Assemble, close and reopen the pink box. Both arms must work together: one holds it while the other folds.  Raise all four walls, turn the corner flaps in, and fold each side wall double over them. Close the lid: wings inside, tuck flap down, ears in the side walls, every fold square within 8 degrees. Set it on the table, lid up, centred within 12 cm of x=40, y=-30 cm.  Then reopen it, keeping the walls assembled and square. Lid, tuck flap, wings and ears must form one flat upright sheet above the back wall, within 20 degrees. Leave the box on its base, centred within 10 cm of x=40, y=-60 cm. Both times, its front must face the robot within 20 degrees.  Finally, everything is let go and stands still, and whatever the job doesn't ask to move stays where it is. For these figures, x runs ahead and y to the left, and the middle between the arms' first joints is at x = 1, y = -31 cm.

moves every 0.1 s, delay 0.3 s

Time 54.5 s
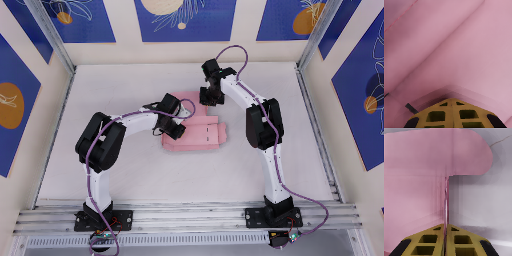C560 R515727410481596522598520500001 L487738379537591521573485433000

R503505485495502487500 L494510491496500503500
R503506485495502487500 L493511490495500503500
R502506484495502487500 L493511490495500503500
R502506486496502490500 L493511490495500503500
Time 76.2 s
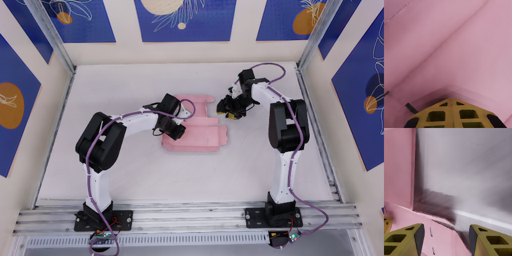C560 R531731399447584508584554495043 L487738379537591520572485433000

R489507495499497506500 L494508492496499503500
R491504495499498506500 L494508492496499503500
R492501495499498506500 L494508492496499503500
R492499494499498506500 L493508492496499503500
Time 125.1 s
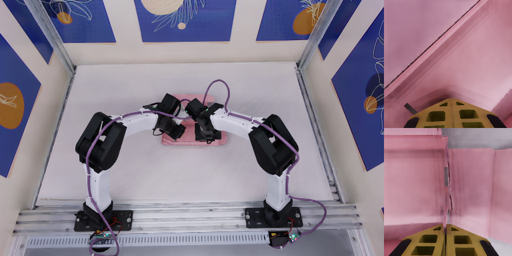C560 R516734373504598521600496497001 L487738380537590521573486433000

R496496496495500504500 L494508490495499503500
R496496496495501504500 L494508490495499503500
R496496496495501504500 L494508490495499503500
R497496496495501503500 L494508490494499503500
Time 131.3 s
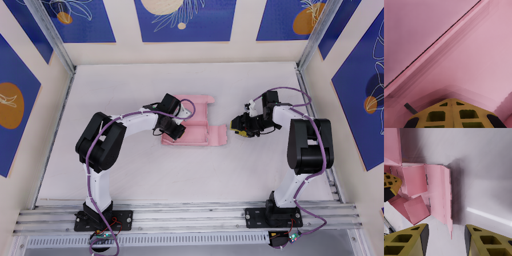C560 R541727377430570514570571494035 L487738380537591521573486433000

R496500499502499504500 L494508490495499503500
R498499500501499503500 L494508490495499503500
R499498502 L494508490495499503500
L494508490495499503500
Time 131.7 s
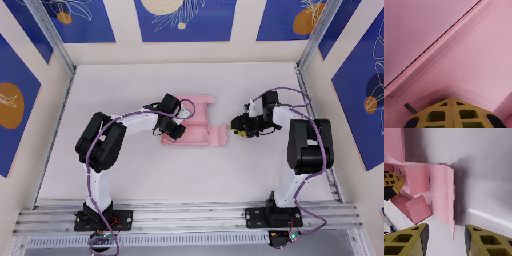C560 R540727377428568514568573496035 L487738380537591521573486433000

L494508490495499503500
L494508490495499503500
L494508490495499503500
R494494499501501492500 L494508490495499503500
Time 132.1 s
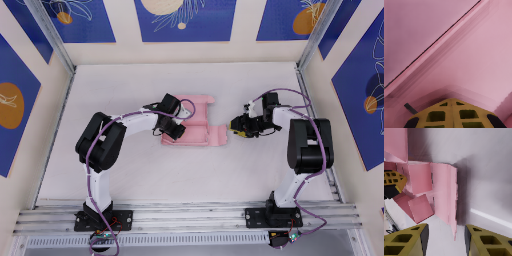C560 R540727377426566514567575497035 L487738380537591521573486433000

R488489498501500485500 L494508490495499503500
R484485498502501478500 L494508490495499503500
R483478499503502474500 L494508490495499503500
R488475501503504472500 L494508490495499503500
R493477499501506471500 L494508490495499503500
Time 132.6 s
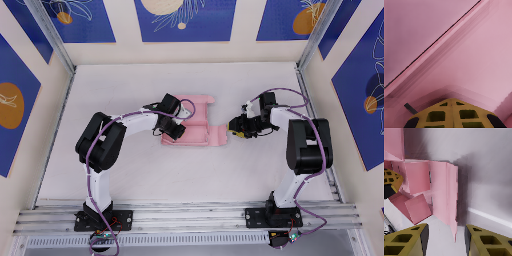C560 R537728376430570513571571498035 L487738380537591521573486433000

R493487496501508471500 L494508490495499503500
R492494493501508471500 L494508490495499503500
R491498492502509471500 L494508490495499503500
R490498495504509471500 L494508490495499503500
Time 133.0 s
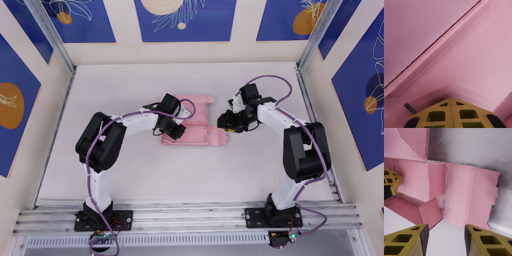C560 R528722377446583514584553505035 L487738380537591521573486433000

R491500499504509471500 L494508490495499503500
R492505499504510471500 L494508490495499503500
R493505498504510471500 L494508490495499503500
R494503497505510471500 L494508490495499503500
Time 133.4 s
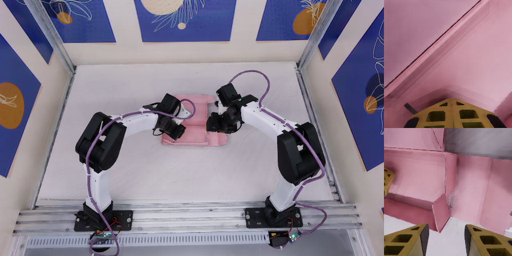C560 R519721373466593516594533507035 L487738380537591521573486433000

R502499499505509477500 L494508490495499503500
R512497500504508483500 L494508490495499503500
R519505501503508488500 L494508490495499503500
R518512503503507490500 L494508490495499503500
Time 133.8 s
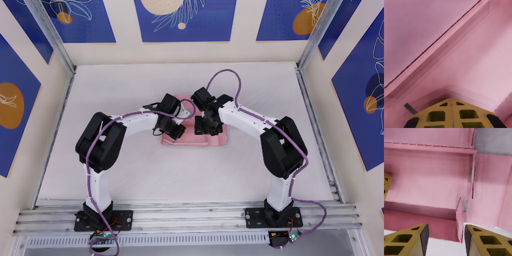C560 R510724372487597519599512507035 L487738380537591521573486433000

R515515503503506492500 L494508490495499503500
R515519501502505492500 L494508490495499503500
R513518503503505493500 L494508490495499503500
R511515505504505494500 L494508490495499503500
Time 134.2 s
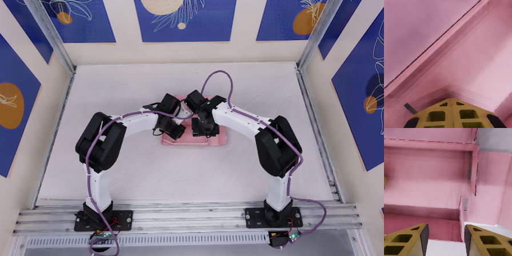C560 R511726371493598520600506505035 L487738380537591521573486433000

R510513506505505494500 L494508490495499503500
R510512506505505494500 L494508490495499503500
R510510506505505494500 L494508490495499503500
R511507505504505494495 L494508490495499503500
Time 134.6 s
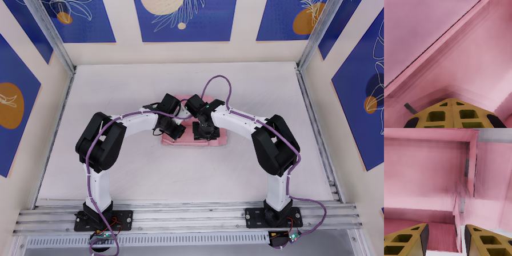C560 R512731370495598518600504504035 L487738380537591521573486433000

R513504505504504494495 L494508490495499503500
R514503504504504494494 L494508490495499503500
R515503504504504494494 L494508490495499503500
R516502504504504494494 L494508490495499503500
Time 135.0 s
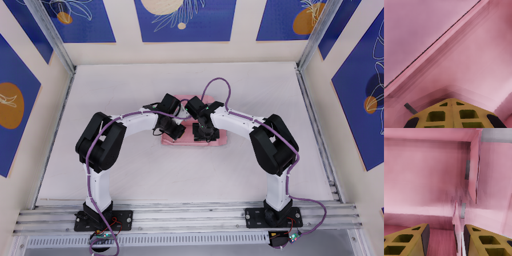C560 R512733371495598519600504504032 L487738380537591521573486433000

R515500505504504495494 L494508490495499503500
R514499505505504495494 L494508490495499503500
R512498505505504495494 L494508490495499503500
R511497505505503495494 L494508490495499503500
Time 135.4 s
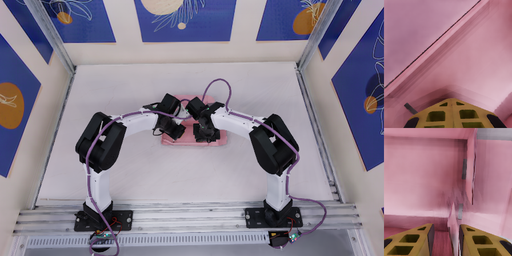C560 R513734371496598518600504503024 L487738380537591521573486433000

R511495505505503495494 L494508490495499503500
R511495505505503495494 L494508490495499503500
R510496504504503495495 L494508490495499503500
R507495503504503497495 L494508490495499503500
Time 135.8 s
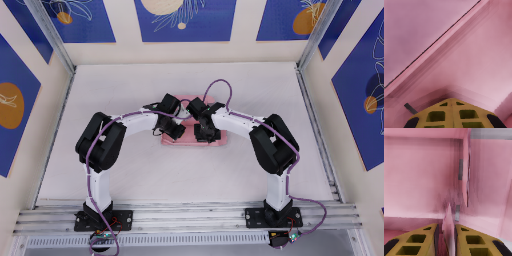C560 R513735371496598518600503503015 L487738380537591521573486433000

R505495502503502498500 L494508490495499503500
R503495501 L494508490495499503500
R500495501 L494508490495499503500
R499496500 L494508490495499503500
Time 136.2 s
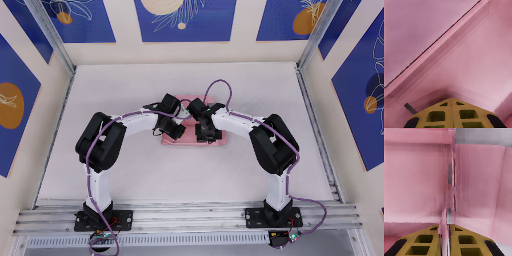C560 R516735372501598521600499501005 L487738380537591521573486433000

R499498499 L494508490495499503500
L494508490495499503500
L494508490495499503500
L494508490495499503500
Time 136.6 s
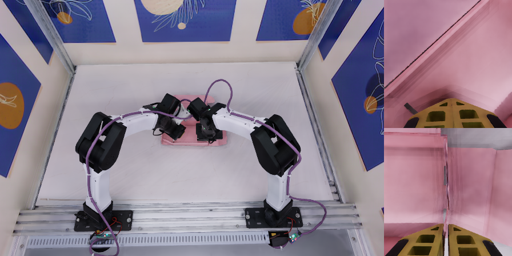C560 R516734372502597523600498500004 L487738380537591521573486433000

R499500499499500500496 L494508490495499503500
L494508490495499503500
L494508490495499503500
L494508490495499503500
L494508490495499503500
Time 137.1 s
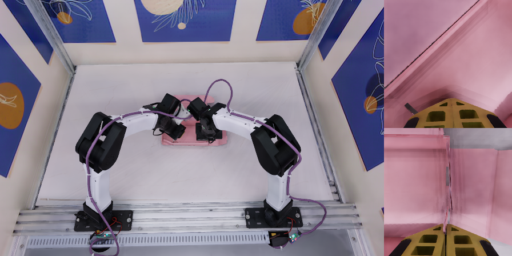C560 R516734372501597524600499500001 L487738380537590521573486433000

R500499499501500500508 L494508490495500503500
R500499499503500500500 L494508490495500503500
R500499499505500500500 L494508490495499503500
R501498499507500500500 L494508490495499503500
R501499499506500500500 L494508490495499503500
R500499499504500500500 L494508490495500503500
R500499500503500499514 L494508490495500503500
R501500499503499499506 L494508490495499503500
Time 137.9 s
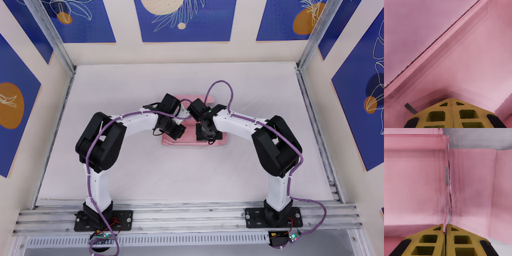C560 R516734372500596526600500499001 L487738380537590521573486433000

L494508490495499503500
L494508490495499503500
R498501501 L494508490495500503500
R498501502 L494508490495500503500
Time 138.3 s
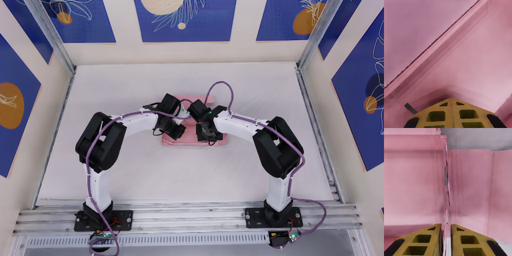C560 R517733372501596528600499499007 L487738380537590521573486433000

R498501502 L494508490495499503500
R498501502500500501505 L494508490495499503500
R499501501500500501505 L494508490495499503500
L494508490495499503500
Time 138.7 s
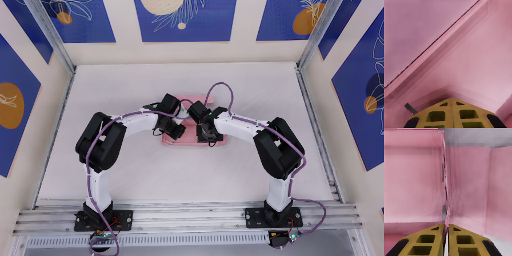C560 R517733371502596529600498499004 L487738380537590521573486433000

L494508490495500503500
L494508490495500503500
L494508490495500503500
L494508490495499503500
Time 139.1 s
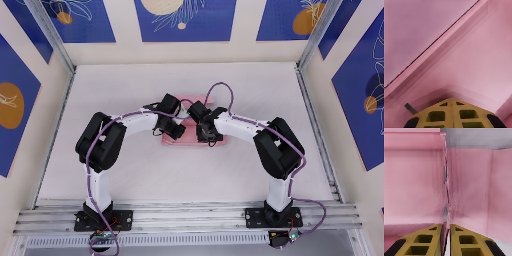C560 R516733372501596530600499499007 L487738380537590521573486433000

L494508490495499503500
L494508490495499503500
L494508490495499503500
L494508490495500503500
L494508490495500503500
L494508490495500503500
L494508490495499503500
L494508490495499503500
L494508490495499503500
L494508490495499503500
L494508490495500503500
L494508490495500503500
L494508490495500503500
L494508490495499503500
L494508490495499503500
L494508490495499503500
L494508490495499503500
R500500500500500499508 L494508490495500503500
R500500500500500499508 L494508490495500503500
R500500500500500500504 L494508490495499503500
L494508490495499503500
L494508490495499503500
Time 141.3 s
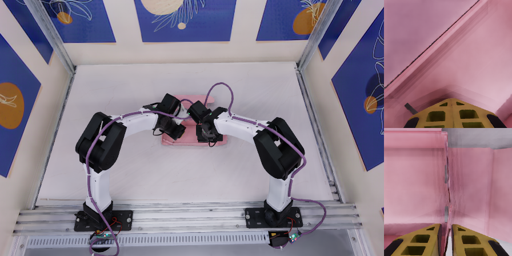C560 R516733372501596529600499500013 L487738380537590521573486433000

L494508490495500503500
R500479500 L494508490495500503500
R500458500 L494508490495499503500
R499459502 L494508490495499503500
R499465502 L494508490495499503500
R511480500497499505506 L494508490495500503500
R520488500494499510506 L494508490495500503500
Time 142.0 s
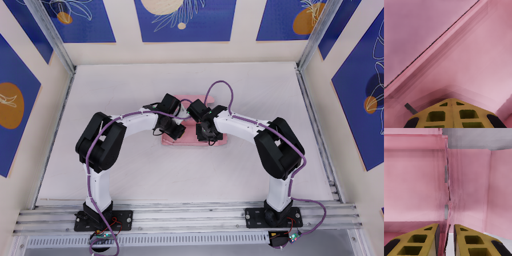C560 R516730372501596529600499500015 L487738380537590521573486433000

R526488503493498516508 L494508490495499503500
R527489503492497519506 L494508490495499503500
R520490502492494521508 L494508490495499503500
R514491503493492523506 L494508490495500503500
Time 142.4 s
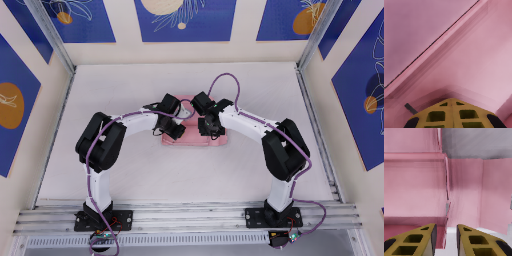C560 R519724374495596527600505498021 L487738380537590521573486433000

R512491503494492524508 L494508491495500503500
R511489504495492524506 L494508490495499503500
R507496504498492524506 L494508490495499503500
R503503502500492523500 L494508490495499503500
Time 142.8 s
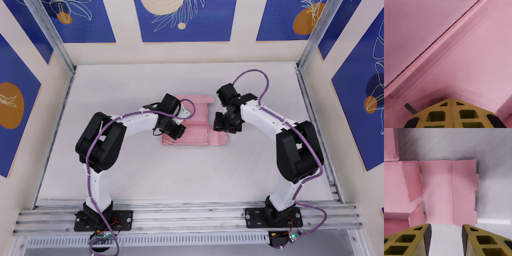C560 R530724375479596517597522494031 L487738380537590521573486433000

R499509500502493521500 L494508490495499503500
R494504502503494516500 L494508490495500503500
R493502506505495514500 L494508490495500503500
R493502508505495513500 L494508490495500503500
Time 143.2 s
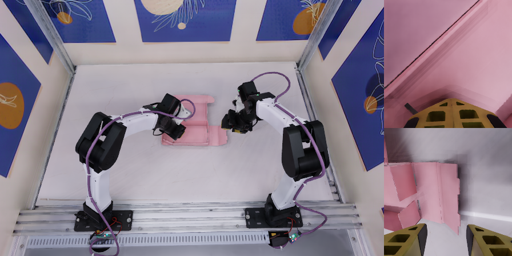C560 R537725376461591511591540493038 L487738380537590521573486433000

R497505506503496512500 L494508490495499503500
R498507505502497511500 L494508490495499503500
R498508504502497510500 L494508490495499503500
R498508503502497510500 L494508490495499503500
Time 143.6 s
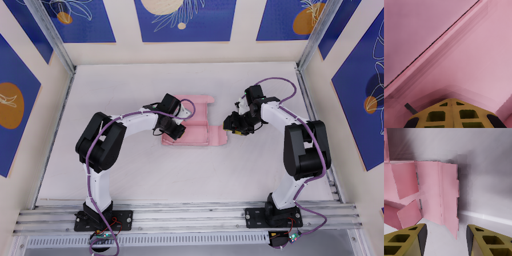C560 R537727377451586512586550496038 L487738380537590521573486433000

R498508504502497510500 L494508490495500503500
R497505504502497509500 L494508490495500503500
R495503503502497507500 L494508490495499503500
R494501502502497505500 L494508490495499503500
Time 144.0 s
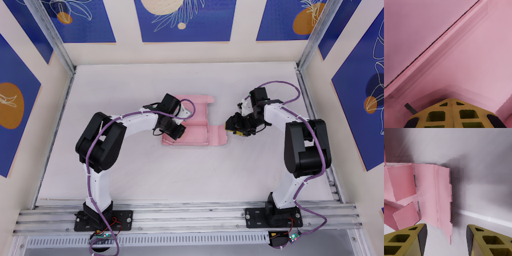C560 R539729377445583513583556496038 L487738380537590521573486433000

R495501501501497504500 L494508490495499503500
R495502500501497504500 L494508490495499503500
R495502500500497504500 L494508490495500503500
R496501500500498503500 L494508490495500503500
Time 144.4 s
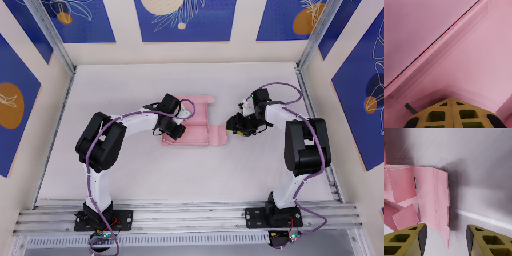C560 R539730378443581514581558497038 L487738380537590521573486433000

R498501500 L494508490495500503500
L494508490495499503500
L494508490495499503500
L494508490495499503500
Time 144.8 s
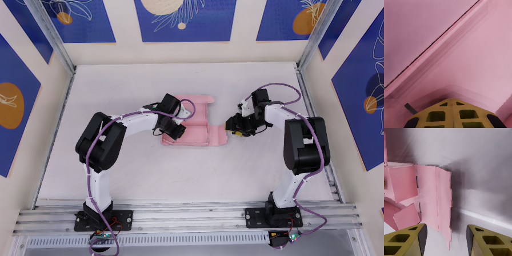C560 R538730378440579512580560498038 L487738380537590521573486433000

L494508490495499503500
L494508490495500503500
L494508490495500503500
R494490495503503493496 L494508490495499503500
R488479490507505486500 L494508490495499503500
R484468487510507480495 L494508490495499503500
R483457489514509476495 L494508490495500503500
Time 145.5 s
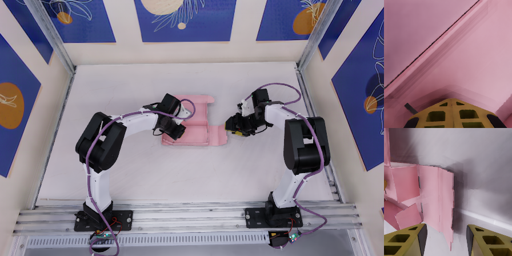C560 R538730378440579512579561499038 L487738380537590521573486433000

R485472491513511474495 L494508490495500503500
R486490490510512471495 L494508490495499503500
R486500491509512469495 L494508490495499503500
R486500493510513469500 L494508490495499503500
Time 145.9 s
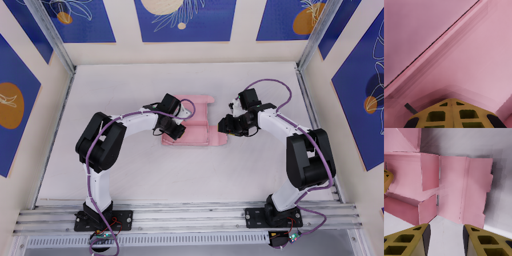C560 R529722373452585521587548506031 L487738380537590521573486433000

R486498498512513469500 L494508490495500503500
R487498500514513469500 L494508490495500503500
R498495503512512476500 L494508490495499503500
R509491506510512484500 L494508490495499503500
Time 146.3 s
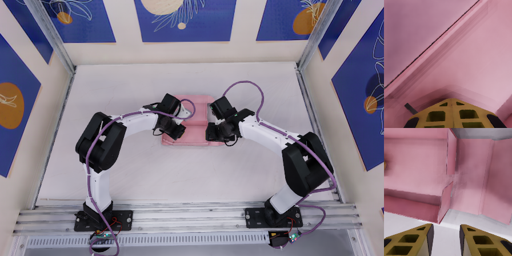C560 R518724366475593527597524509026 L487738380537590521573486433000

R516487510508511490500 L494508490495499503500
R515495514506509493500 L494508490495499503500
R511502516506507495500 L494508490495500503500
R509507517505506495500 L494508490495500503500
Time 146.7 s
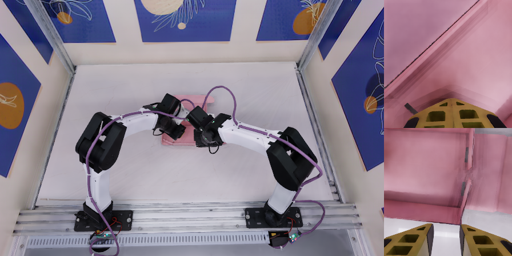C560 R513726364493594534600505507026 L487738380537590521573486433000

R507507516506505496500 L494508490495499503500
R506505516506504497500 L494508490495499503500
R506503515507504497500 L494508490495499503500
R507504514506504497500 L494508490495500503500
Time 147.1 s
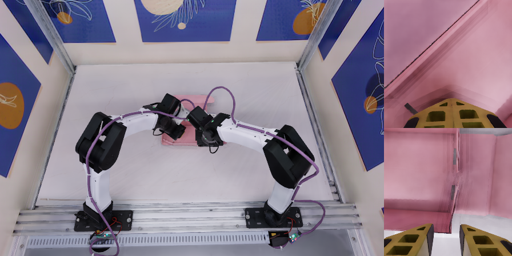C560 R515729366497594534600502503026 L487738380537590521573486433000

R507505512506503496500 L494508490495500503500
R507505512505503496500 L494508490495499503500
R507504511505503496500 L494508490495499503500
R507501510505503496495 L494508490495499503500
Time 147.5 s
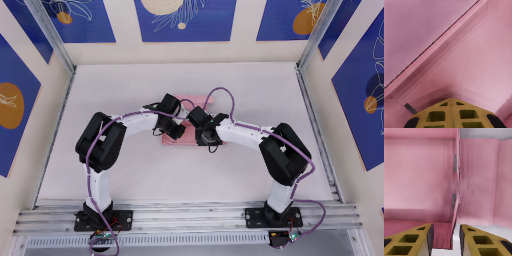C560 R514732368497594535600503502026 L487738380537590521573486433000

R506498508505502496495 L494508490495500503500
R506497507505502496495 L494508490495500503500
R506497507505502496495 L494508490495499503500
R506497507505502496495 L494508490495499503500
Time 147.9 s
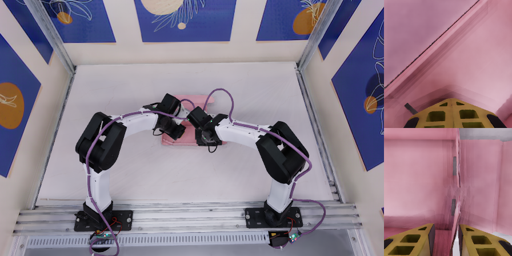C560 R514734369497594535600503501022 L487738380537590521573486433000

R506497507505502496495 L494508490495499503500
R506498506504502496495 L494508490495499503500
R504498504503502497495 L494508490495500503500
R503499502502501498495 L494508490495500503500
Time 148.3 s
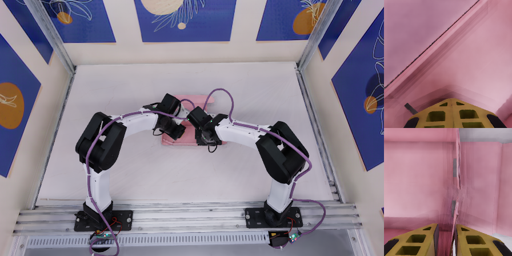C560 R515734370498593536600502501016 L487738380537590521573486433000

L494508490495500503500
L494508490495499503500
L494508490495499503500
L494508490495499503500
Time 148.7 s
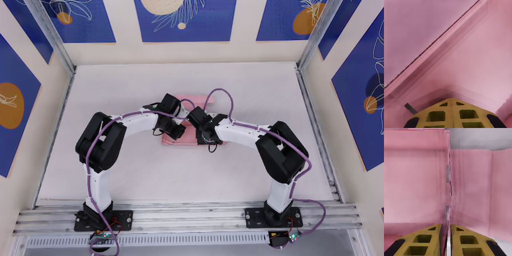C560 R516733371501592539600499500007 L487738380537590521573486433000

L494508490495499503500
L494508490495500503500
L494508490495500503500
L494508490495499503500
R499500500500500500495 L494508490495499503500
R499500500500500500495 L494508490495499503500
L494508490495500503500
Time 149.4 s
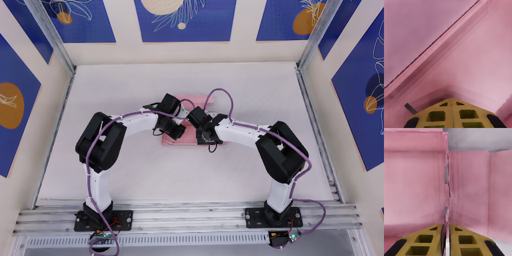C560 R516733371501592539600499500007 L487738380537590521573486433000

L494508490495500503500
L494508490495499503500
R500501501495500500500 L494508490495499503500
R500502502490500500500 L494508490495499503500
R499503502485500500500 L494508490495499503500
R499503502482500501500 L494508490495500503500
R499503501482499501500 L494508490495500503500
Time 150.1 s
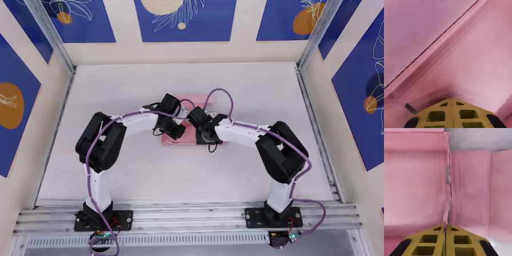C560 R516733371501592538600499500001 L487738380537590521573486433000

R498503501482498501500 L494508490495499503500
R498502500487498501500 L494508490495499503500
R498501499492498501500 L494508490495499503500
R498500499496498501500 L494508490495499503500
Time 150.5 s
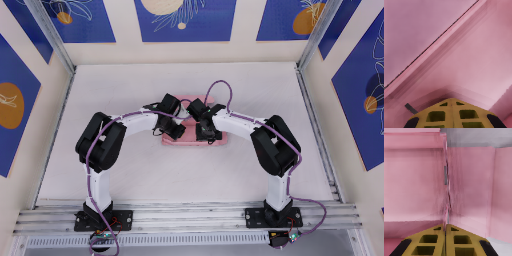C560 R516734372502597523600499498001 L487738380537590521573486433000

R498500499497498501500 L494508490495500503500
R497500500497498501500 L494508490495500503500
R497500500497498501500 L494508490495499503500
R497499500 L494508490495499503500
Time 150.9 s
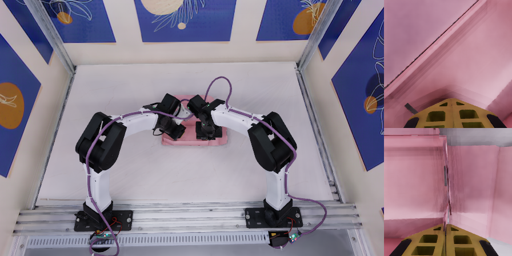C560 R516735373502599517600499498001 L487738380537590521573486433000

R498499499 L494508490495499503500
R498499499 L494508490495499503500
R498499500 L494508490495499503500
R498499500 L494508490495500503500
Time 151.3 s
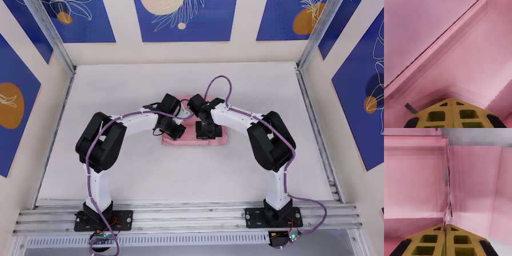C560 R516735373501599515600499500001 L487738380537590521573486433000

L494508490495500503500
L494508490495499503500
L494508490495499503500
L494508490495499503500
L494508490495499503500
L494508490495499503500
L494508490495500503500
L494508490495500503500
L494508490495499503500
L494508490495499503500
R500499501500501501508 L494508490495499503500
R499499500500501501508 L494508490495499503500
R499499500501500501507 L494508490495500503500
L494508490495500503500
R503501499 L494508490495499503500
